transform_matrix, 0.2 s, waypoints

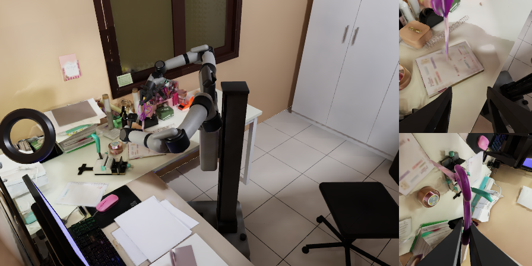R 399 -188 299, 42 65 -63, 14 64 76, 7. L 397 15 217, -29 -76 -58, -95 30 8, 43. Base. Camera 128 1309 1111, -3 -82 -56, -100 4 0
right matrix: -0.896 0.142 0.422 0.399 0.408 0.640 0.651 -0.188 -0.177 0.755 -0.631 0.299; gripper: 0.007
left matrix: -0.116 -0.949 -0.293 0.397 -0.574 0.305 -0.760 0.015 0.811 0.080 -0.580 0.217; gripper: 0.043
base: 0.000 0.000 0.000

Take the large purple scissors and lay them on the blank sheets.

right matrix: -0.895 0.142 0.424 0.399 0.408 0.645 0.646 -0.188 -0.182 0.751 -0.635 0.299; gripper: 0.000
left matrix: -0.166 -0.920 -0.355 0.410 -0.461 0.390 -0.797 -0.041 0.871 0.031 -0.490 0.222; gripper: 0.044
base: 0.000 0.000 -0.001
